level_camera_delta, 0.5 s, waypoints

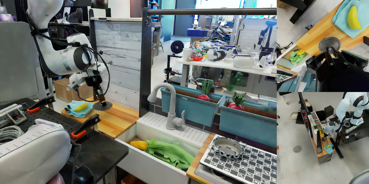R -175 420 829, 24 96 12, -36 -3 93, 18. Camera 497, 0 40 92, 100 0 0

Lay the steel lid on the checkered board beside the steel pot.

R499491490496498499482
